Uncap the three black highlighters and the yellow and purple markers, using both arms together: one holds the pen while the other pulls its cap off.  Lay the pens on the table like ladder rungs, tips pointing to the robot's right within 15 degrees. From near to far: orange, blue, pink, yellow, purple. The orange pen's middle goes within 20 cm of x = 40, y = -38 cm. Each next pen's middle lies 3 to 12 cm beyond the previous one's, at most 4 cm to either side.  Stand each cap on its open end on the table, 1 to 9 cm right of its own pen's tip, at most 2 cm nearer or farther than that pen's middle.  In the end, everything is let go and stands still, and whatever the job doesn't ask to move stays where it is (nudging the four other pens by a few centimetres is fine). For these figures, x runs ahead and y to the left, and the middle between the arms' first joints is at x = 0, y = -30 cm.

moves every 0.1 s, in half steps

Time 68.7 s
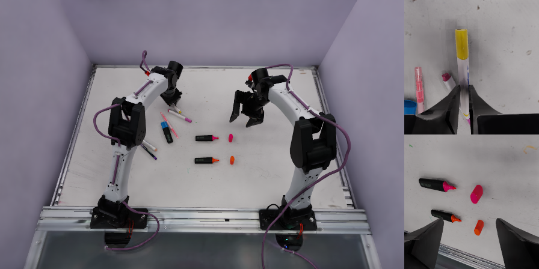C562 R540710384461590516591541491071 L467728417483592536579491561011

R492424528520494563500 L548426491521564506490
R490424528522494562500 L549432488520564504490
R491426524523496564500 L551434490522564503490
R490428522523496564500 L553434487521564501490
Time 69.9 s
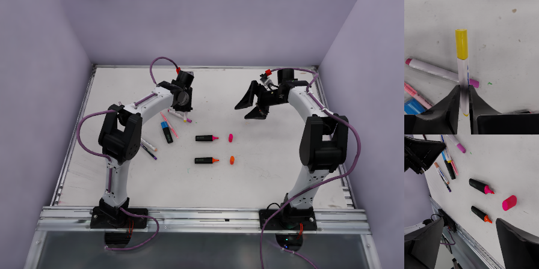C562 R541701390424560524561579494071 L483722406513585551598495483011

R494462502511498509500 L565434487528568489490
R498476501508498506500 L567434485527570487490
R499492503 L566436483527570487490
L568434484529570484490
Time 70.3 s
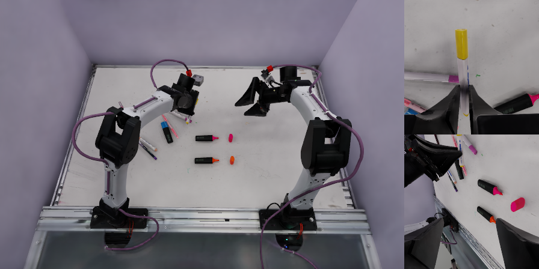C562 R540696390422556527558581499071 L489721403528582550590496457011

R500508500 L570434482529570484490
R500508500 L569436480528570483490
R502508499 L569434480527570481490
R502508499 L568434478527572479490
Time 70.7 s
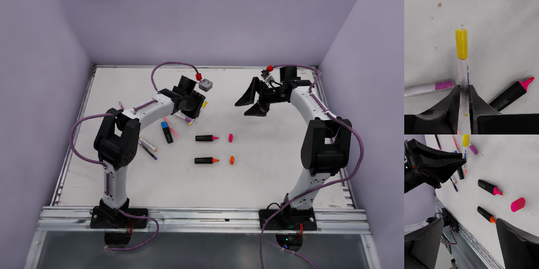C562 R540696390421556527558582499071 L496720400544578544575496434011

R502508499 L570434475526572477490
R502508499 L571436473526572477490
R500506500 L570436469526572475490
R501506502 L571438466524574476490
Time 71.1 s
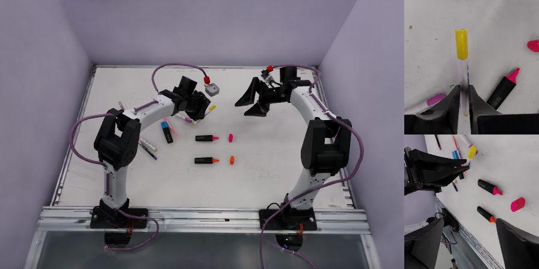C562 R540696390421556526558582499071 L502718396559574534554496416011

R501506502 L569440465521574474490
R501506502 L569444465520574472490
R501506502 L567446466519574473490
R501506502 L565450468516574472490
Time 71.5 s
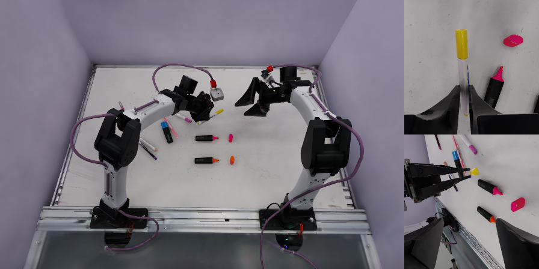C562 R540696390421556526558582499071 L509715393571567520528499404011

R490512501 L558460471513568475490
R479520500 L549466469509562476490
R467526502 L536468474506546481490
R461528502 L527466481505532484490
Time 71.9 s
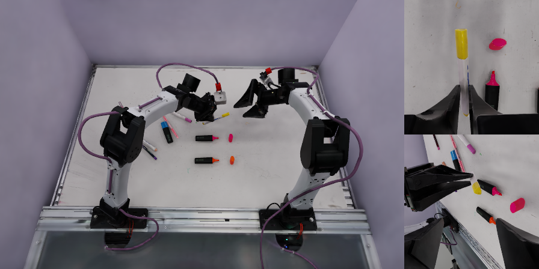C562 R538699390421556526558582498071 L513715391577563505507500400011

R460524507 L522464484504522486490
R471518509 L520464489504518486490
R477514512 L521464493502516487490
R480512511 L521464493502514487490
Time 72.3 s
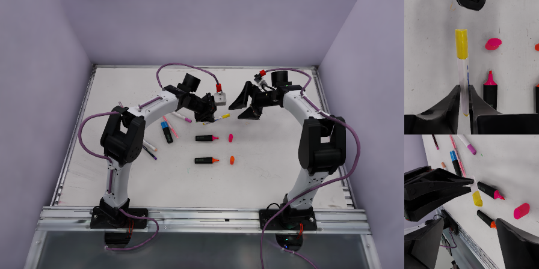C562 R534702390421556526558582498071 L514713390579562503502501400011

R479514507 L518468496502512487490
R477514505 L510482492499508492490
R480514504 L506492492498506494490
R480512504501502497474 L503496495
